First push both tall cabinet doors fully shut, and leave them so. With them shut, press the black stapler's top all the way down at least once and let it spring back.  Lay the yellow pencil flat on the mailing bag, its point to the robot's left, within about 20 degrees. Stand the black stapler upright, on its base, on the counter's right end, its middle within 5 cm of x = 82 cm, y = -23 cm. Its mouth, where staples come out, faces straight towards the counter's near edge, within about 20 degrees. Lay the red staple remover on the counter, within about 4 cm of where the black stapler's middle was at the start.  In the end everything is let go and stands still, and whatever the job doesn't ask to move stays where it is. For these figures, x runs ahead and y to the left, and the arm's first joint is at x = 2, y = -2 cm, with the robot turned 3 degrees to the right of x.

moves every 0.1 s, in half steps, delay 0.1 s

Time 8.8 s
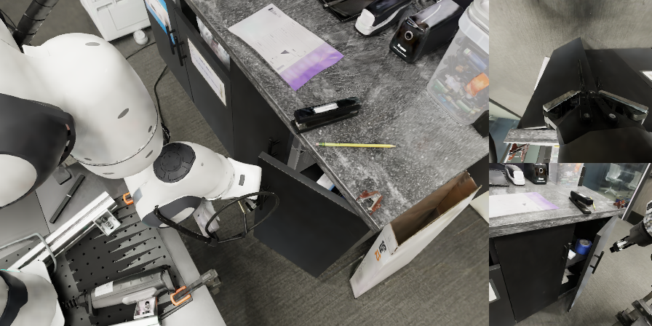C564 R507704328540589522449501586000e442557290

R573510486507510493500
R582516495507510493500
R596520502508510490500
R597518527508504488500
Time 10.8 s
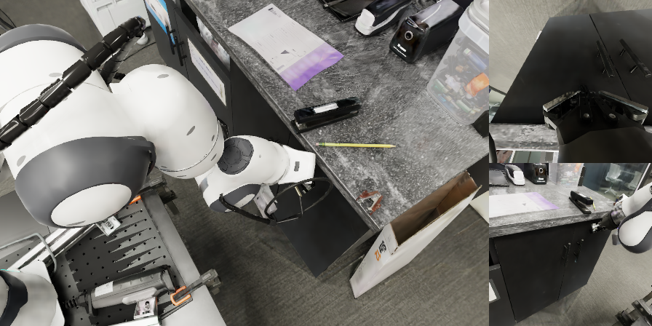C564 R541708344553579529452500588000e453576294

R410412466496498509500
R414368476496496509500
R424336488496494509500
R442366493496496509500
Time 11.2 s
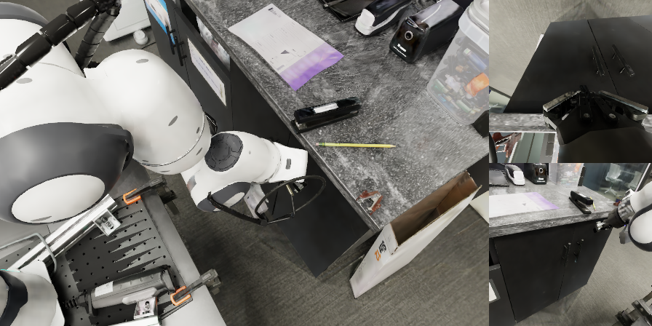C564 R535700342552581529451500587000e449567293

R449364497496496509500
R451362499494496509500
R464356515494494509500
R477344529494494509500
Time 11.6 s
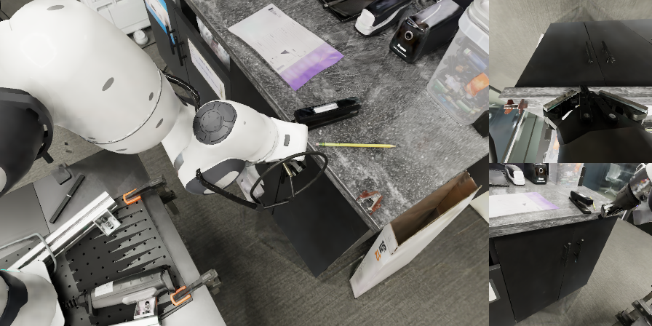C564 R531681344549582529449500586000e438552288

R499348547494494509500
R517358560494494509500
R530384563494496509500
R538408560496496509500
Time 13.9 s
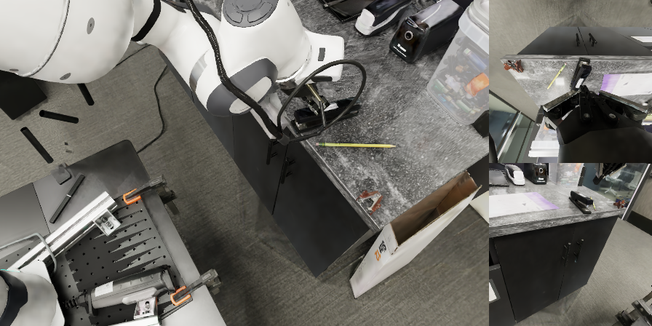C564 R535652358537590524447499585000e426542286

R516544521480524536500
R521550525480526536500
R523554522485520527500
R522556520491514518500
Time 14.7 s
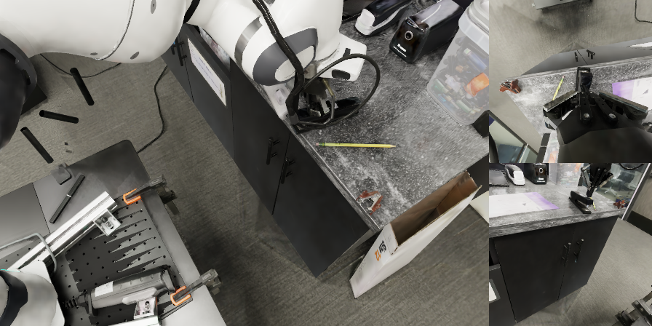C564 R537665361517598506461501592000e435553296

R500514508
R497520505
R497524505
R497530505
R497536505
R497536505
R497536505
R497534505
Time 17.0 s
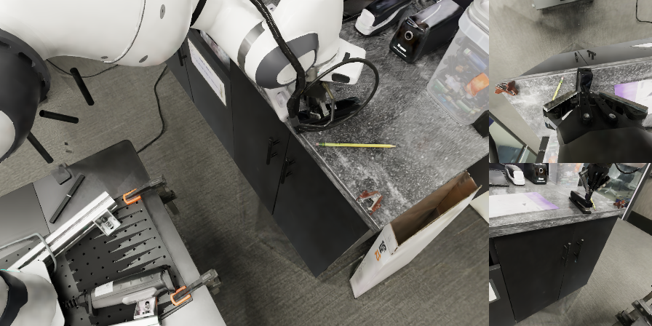C564 R537668361516599505461501592000e436555297

R499516506
R499514506
R501514506
R501514506
R501514506
R501514506
R501514506
R501512506
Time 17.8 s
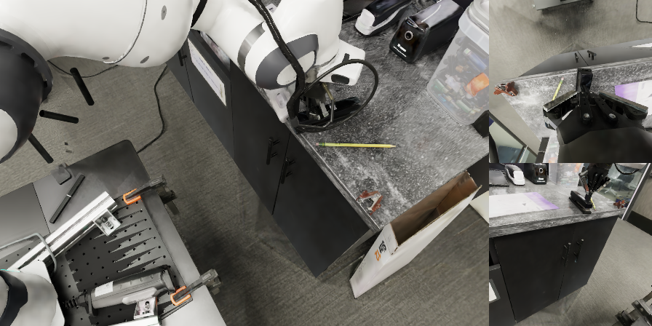C564 R537669361516599505461502592000e436556297

R501510506
R501510506
R501510506
R501510506
R501510506
R501510506
R501510506
R501510506
R501510506
R501492504
R500472502
R518462509504502499540
R529456513504502499540
R531458514504502499540
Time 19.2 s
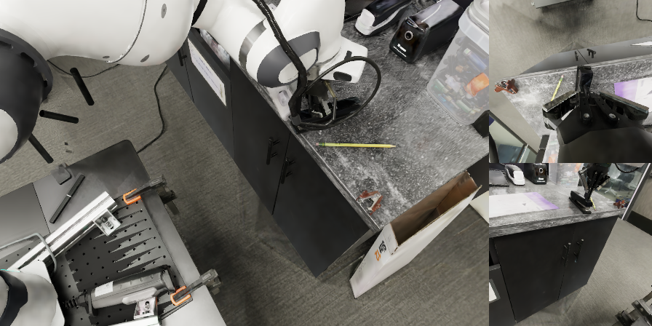C564 R539667362518598506462501592007e436556297

R527468515502502502540
R526474518502502502540
R525474516502502502539
R523472514502502502530
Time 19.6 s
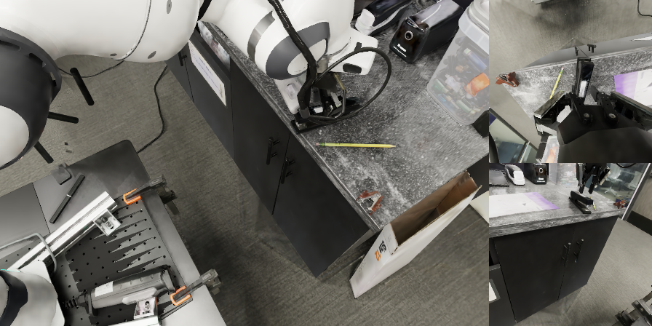C564 R543664364519598506462502593043e438558298

R520472510502502502521
R518470511504502501512
R516470509
R514472508
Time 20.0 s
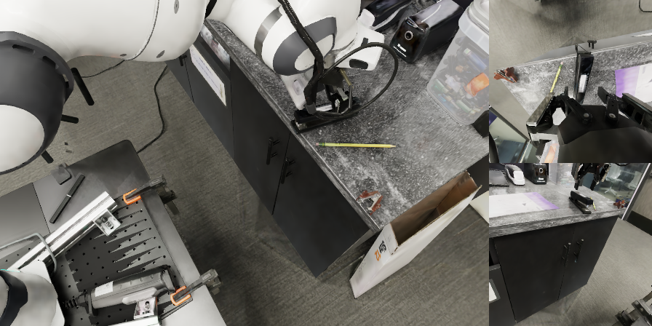C564 R547663365520598506463502593068e439560299

R509474506
R505476503
R502476502
R500476500
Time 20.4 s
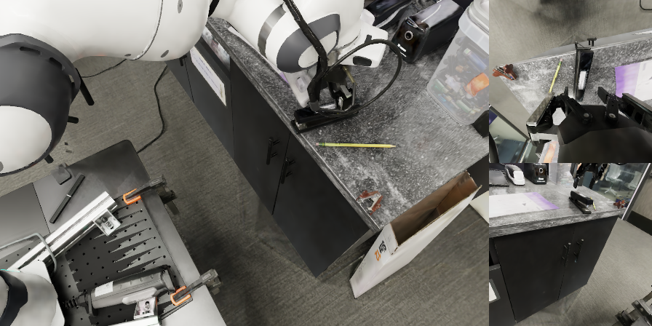C564 R548663366521598506463502593068e440561299

R500476498
R498476498
R498478498
R496484499
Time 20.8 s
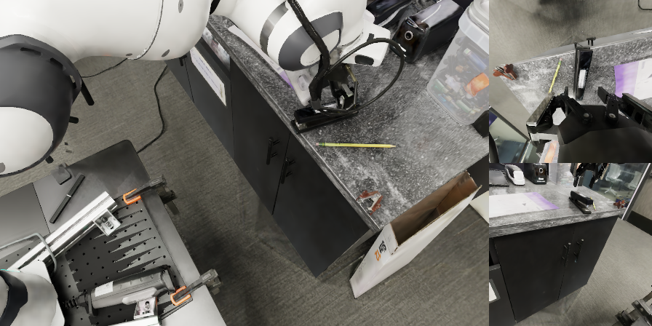C564 R549662367520598507464501593068e440561299

R493488497
R492494500
R492496500
R494498499
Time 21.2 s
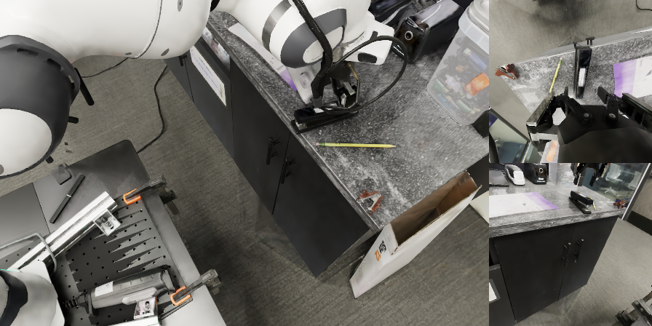C564 R549660367519598508464500593068e440561299

R495500497
R495502497
R495502495
R495502497
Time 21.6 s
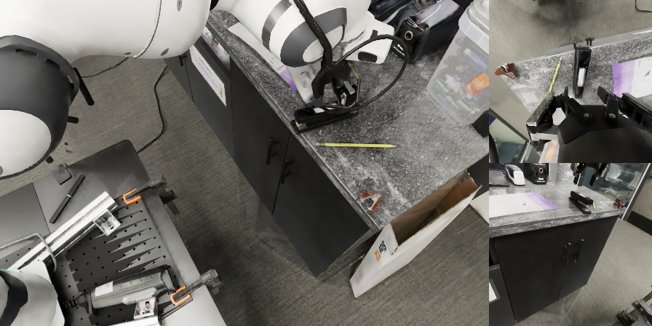C564 R549660367519598508463500593068e440561298

hold
hold
hold
hold
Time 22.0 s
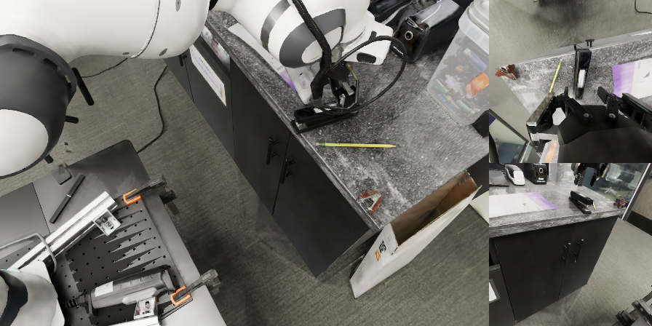C564 R548660366519598508463500593068e440560298

hold
hold
R502524500
R500546498500502498500
R500574500
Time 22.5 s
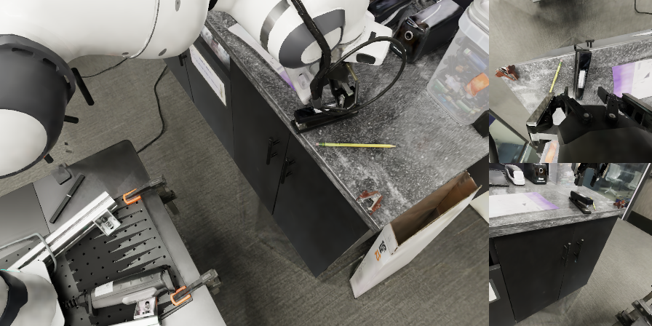C564 R547661366518598507463500593068e440560298

R505594503
R509580506
R512570510
R514556512
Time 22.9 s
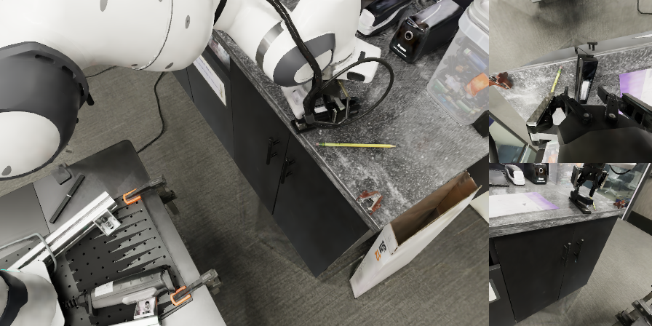C564 R546671365518598507463500593068e441563299

R514546512
R514542512
R514532512
R514524512
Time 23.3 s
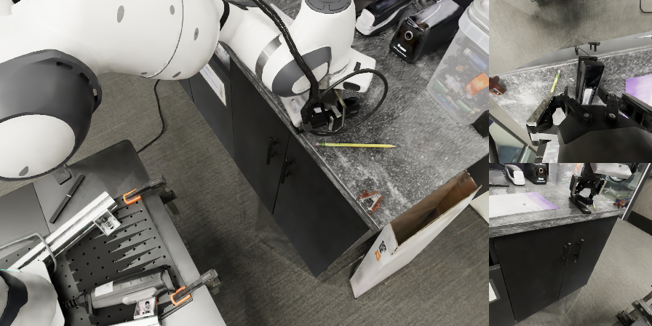C564 R546677365518598507463500593068e442565300

R514516512502502498460
R514510512502502498460
R514508510502502498460
R512506510502502498460
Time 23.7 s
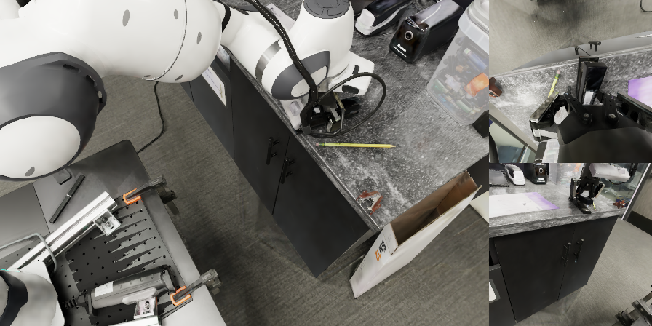C564 R546679365518598507463500593052e443566301

R509504506502502498460
R507502503500502498462
R506502501500502498463
R506502501500502498463
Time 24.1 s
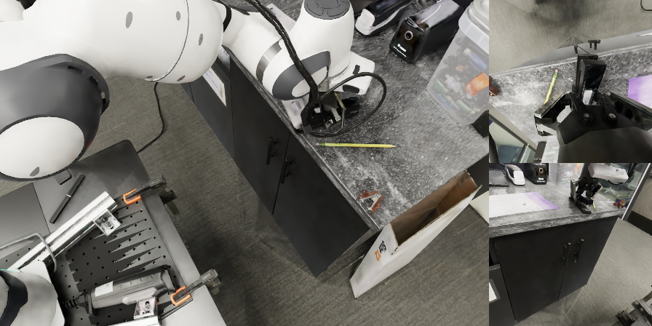C564 R547679366519598508463500593037e443567301

R506502501
R506502501
R506502501
R506502501
R506484501
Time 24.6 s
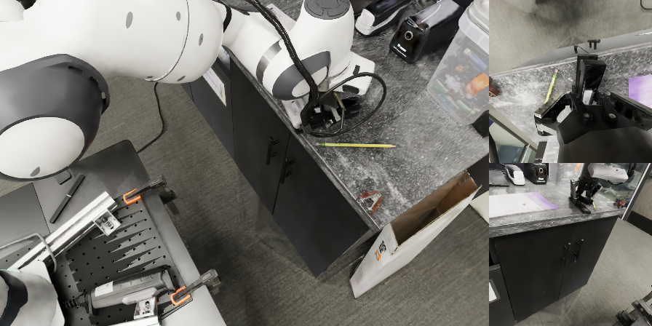C564 R547679366519598508464499593037e443567301

R504468499
R504438499
R502410498
R497398496
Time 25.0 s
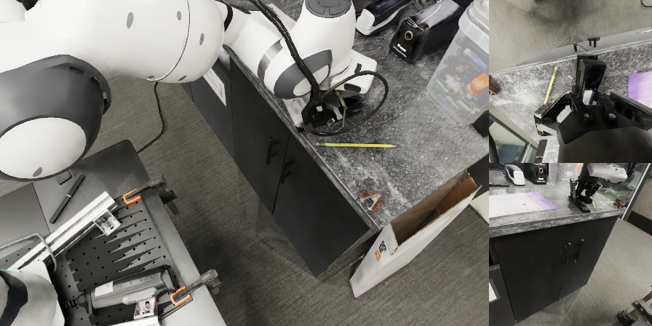C564 R549677367520598509464499593037e443567301

R486394490
R479414486495500505490
R474436482495500505490
R474456481493498505490
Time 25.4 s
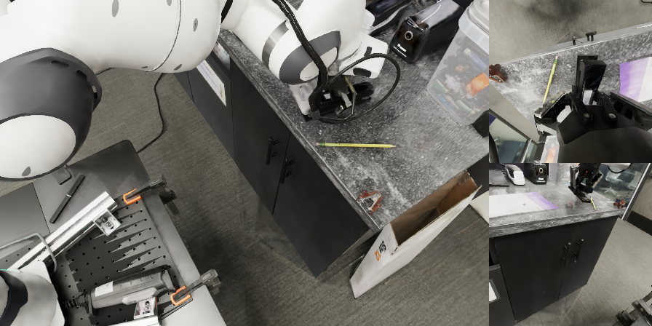C564 R551668368522597510465498594037e442565300

R472468481493498505490
R472470481493498505490
R474470481493498505490
R476470482495498505490
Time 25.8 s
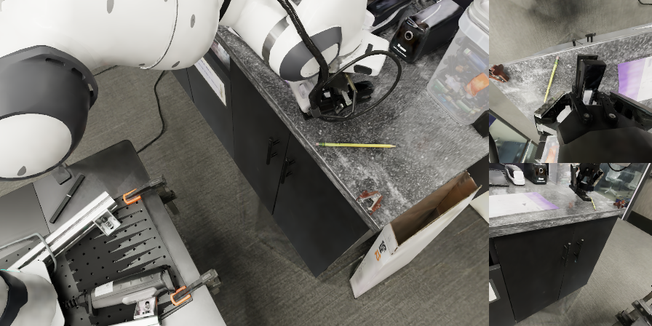C564 R550667368521597509465499594037e442564300

R483472485
R488482488
R490492492
R495504497
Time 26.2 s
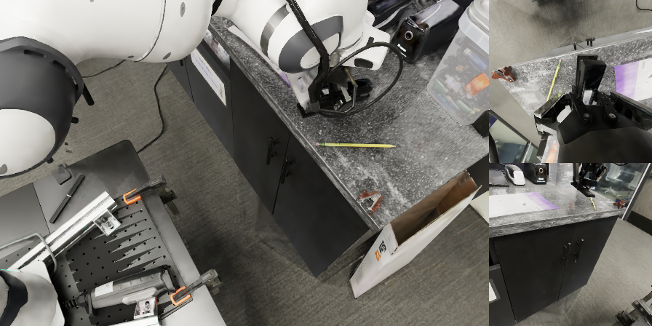C564 R548663366519598507465500594037e440561299

R498508500
R503508504
R505504505
R507500507
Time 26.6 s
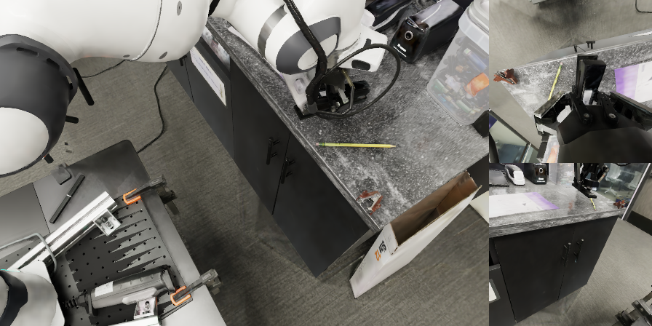C564 R547663365518598507465500594037e440560299

R509500506
R509500506
R509500506
R509500506
R509500506
R507502505
R507502503
R505504503
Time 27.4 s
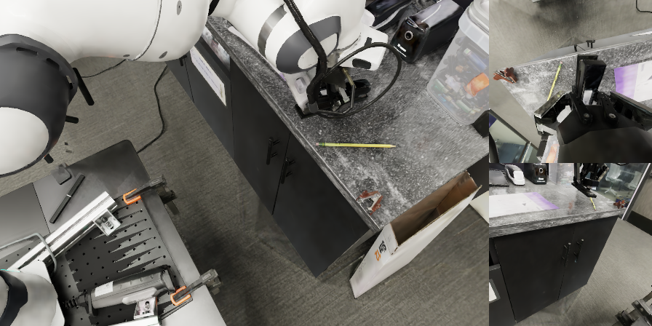C564 R547663366519598507464500593037e440560299

R504504501
R502504502
hold
hold
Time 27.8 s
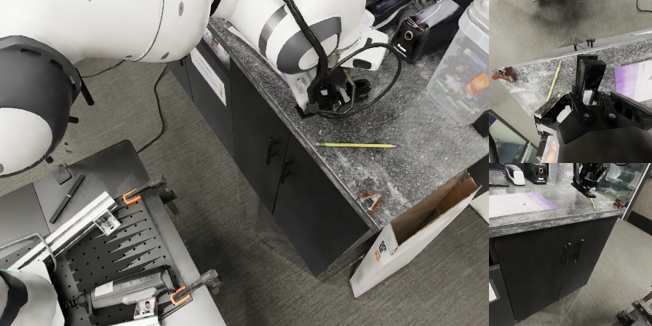C564 R548663366519598507464500593037e440561299

hold
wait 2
R517498481
R536500463
R555500445
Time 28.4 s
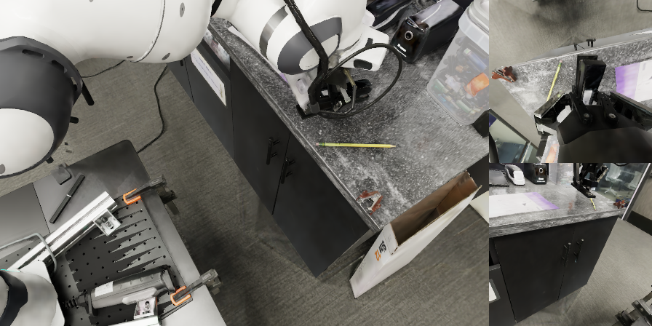C564 R548663365519598507464500593037e441561299

R567502434
R567502434
R566504439
R563504443
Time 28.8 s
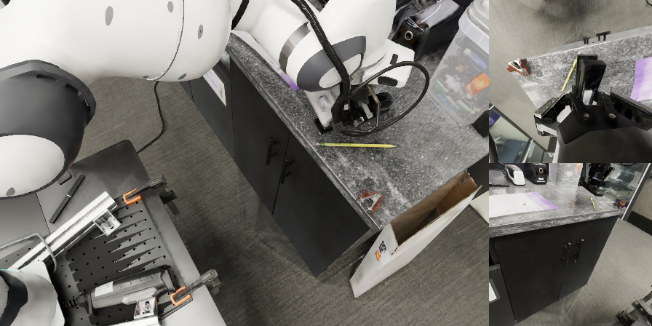C564 R559663355521597507464502593037e444563296

R559502446501498506490
R559502448503498506490
R559502446503498506490
R557502448503498507490
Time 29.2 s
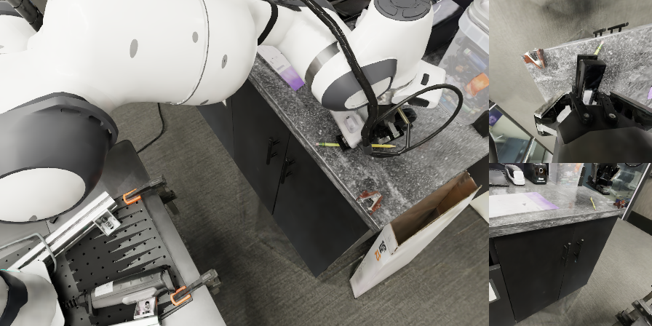C564 R569663344522597506464502593037e449568292

R557514448503498507490
R560524452503498507490
R547526467503498506490
R530552484505498505490
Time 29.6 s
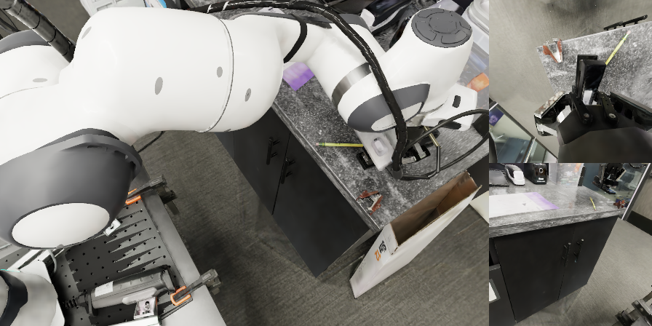C564 R579664334522597506463503593037e454573289

R513572502505498505490
R501572514505498507490
R499562518505500505490
R501546518
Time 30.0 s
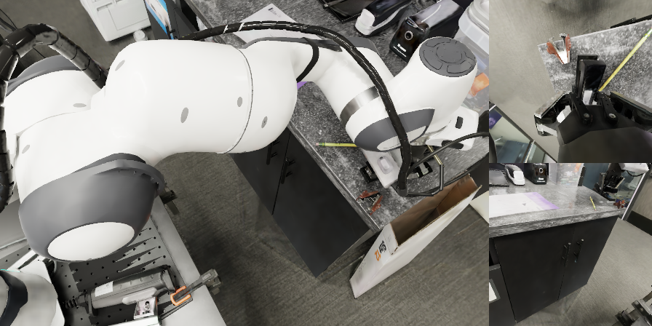C564 R581673331520598505463502593037e458580288

R503536514
R502520512
R502510510
R500502510506500501521
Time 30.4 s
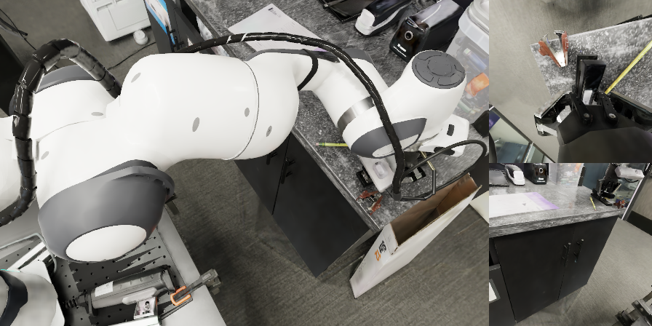C564 R581679332519598505462502593037e459584289

R500502510506500501521
R498502511506500501521
R496506509505500503515
R493512505503500504506
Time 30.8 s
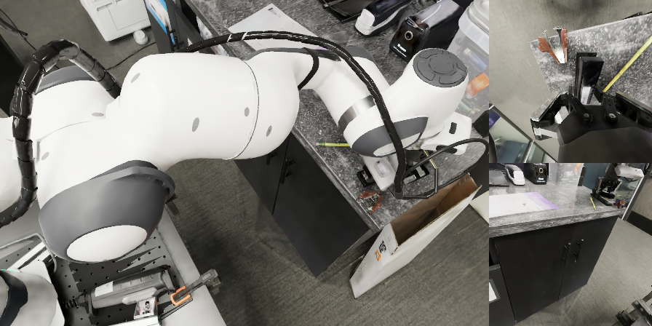C564 R582678333521598507463502593055e459584289

R492512501
R492512500
R494510499
R496506499
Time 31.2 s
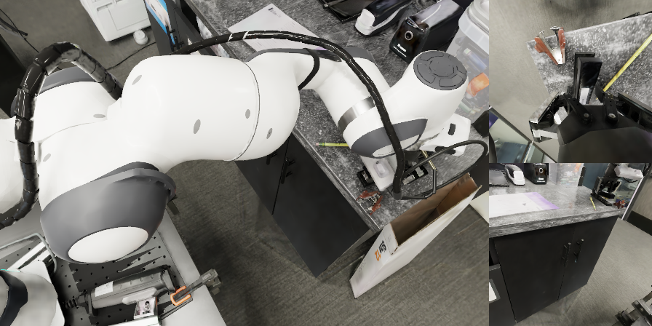C564 R582679334520598508463500593058e459585289

R496502499
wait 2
R498472498
R498448498
R498412498
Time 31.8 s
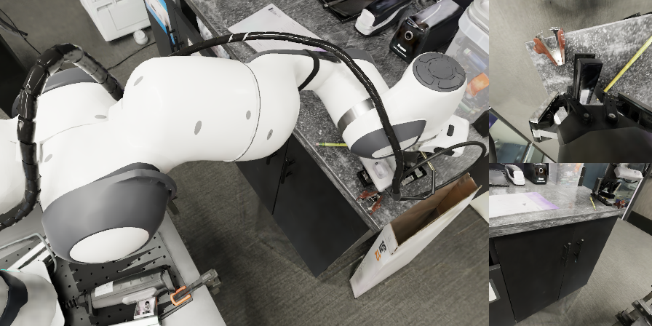C564 R582679334520598508463500593058e459584289

R493386497
R476398470498492502500
R459420443498486502500
R449454432499484504500
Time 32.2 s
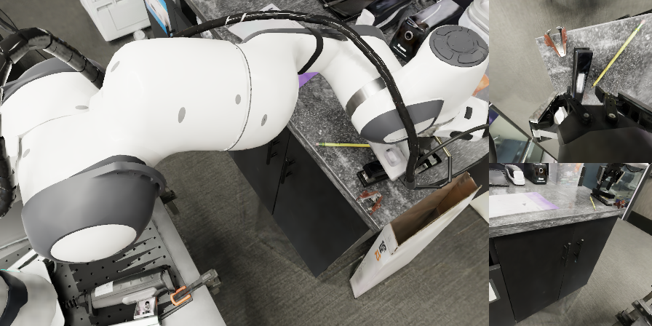C564 R583666333521597509461500592058e458579287

R436480422499482504500
R434490429498480502500
R435496437500480502500
R439494446500484500500
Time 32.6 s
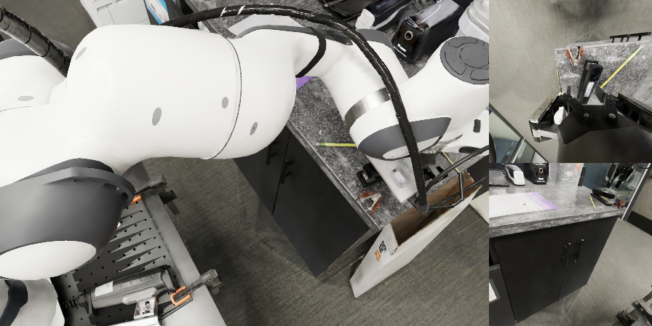C564 R578662323518598510452500588058e455569282

R449492459500488500500
R457490465500490500500
R462490473502492498500
R469490475502492498500
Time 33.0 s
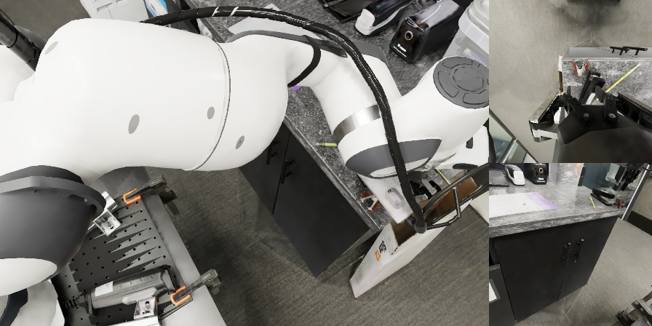C564 R573663317516598511446500584058e452563279

R471492477502494498500
R473492477
R476490478502496498500
R478490480502494498500
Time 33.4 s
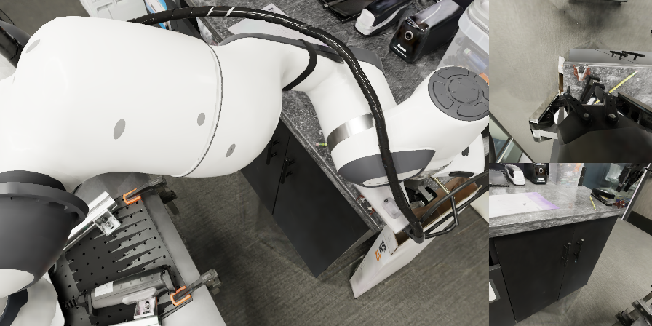C564 R570663314516598511443500582058e450560277

R481490483
R483490487
R488490492
R489490494
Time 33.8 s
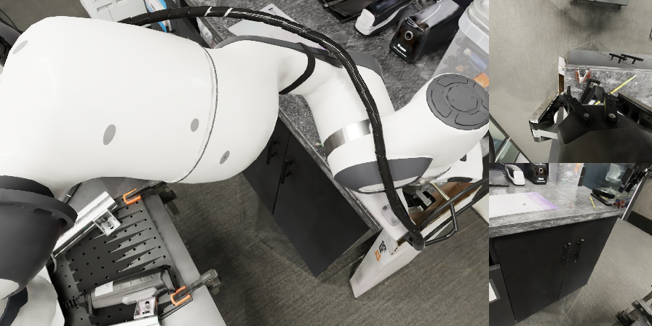C564 R569662312515598512441499581058e449558276

R491492496
R491492496
R493492495
R493494497
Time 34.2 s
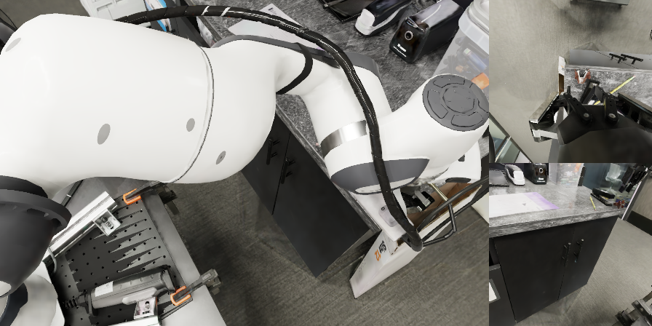C564 R568662312516598512441500581058e448557276

R498496498
hold
hold
hold
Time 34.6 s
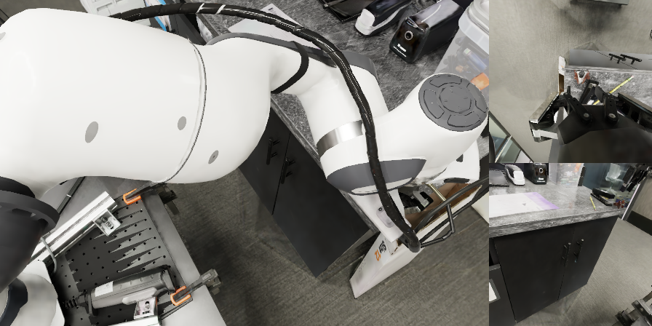C564 R567661312517598512441500581058e447556275

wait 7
R496522499
R487542496
R487568496
R489586496
R493580497
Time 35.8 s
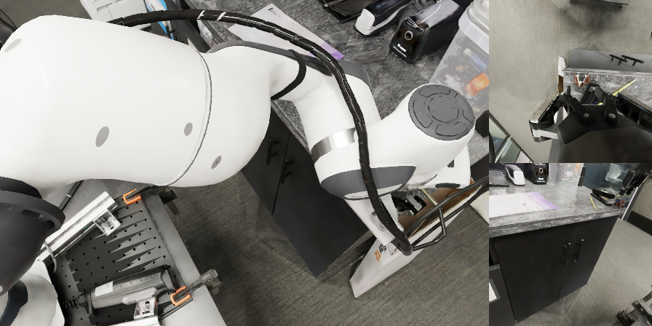C564 R566666311517598513441500581058e448557276

R498566498
R500550500
R502536500
R502522502500498500460
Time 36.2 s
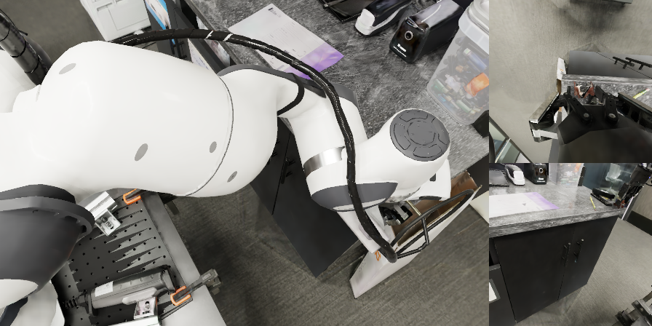C564 R565677311516598512441500581058e451561276

R502510502500498500460
R502504502500498500460
R502500502500500500460
R502502500500500500464
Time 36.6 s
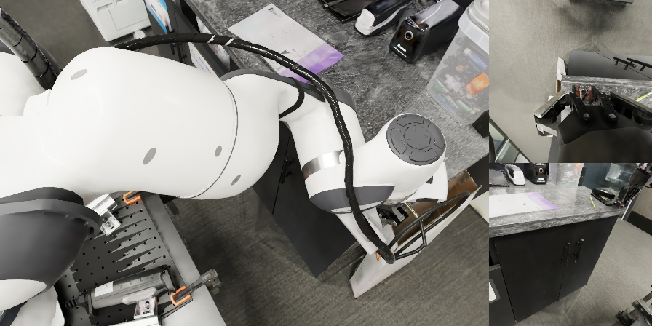C564 R565679311517598512441500581032e452562276

R500502500500500500472
R500504500500500500475
R500504500500500500475
R500504500500500500475
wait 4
R500474500
R500446500
R500420500
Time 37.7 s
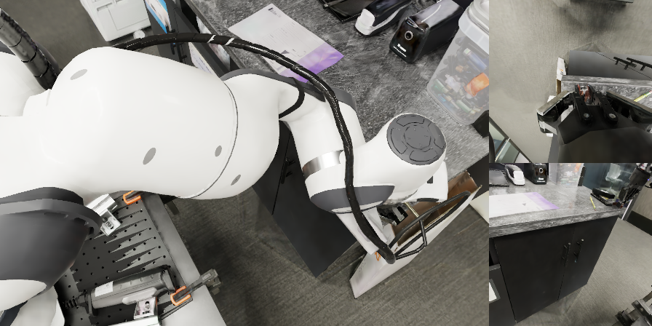C564 R565678311517598512441500581025e451561276

R498394498
R491408498
R487432494
R484460493
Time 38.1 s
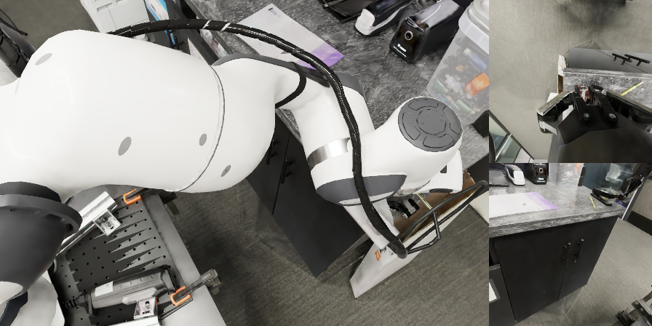C564 R567669312519597513441500581025e449558276

R484480493497500505490
R484486493497500505490
R484486493
R487484494
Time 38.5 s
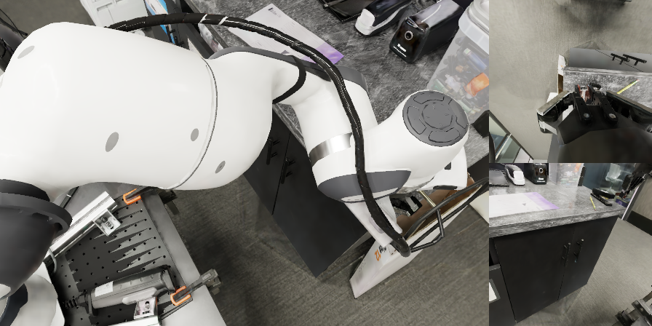C564 R567667312518597513441500580025e448557275

R491484494
R493488495
R495494495
R495500497
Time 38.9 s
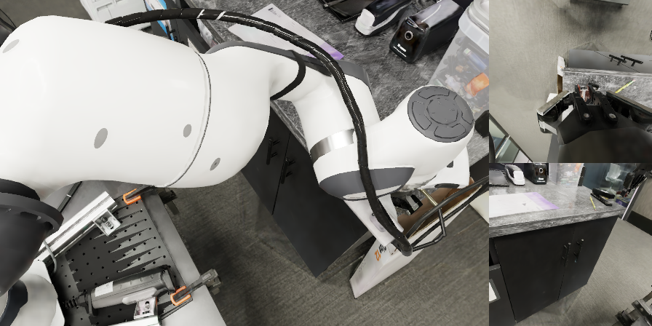C564 R566665312517598513440499580025e448556275

R497504496
R500504498
hold
hold
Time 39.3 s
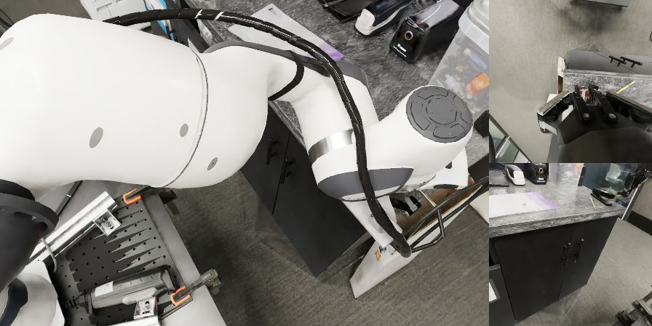C564 R565665311516598513440500580025e447556275

R503500504
R503500504
R503500504
R504500501
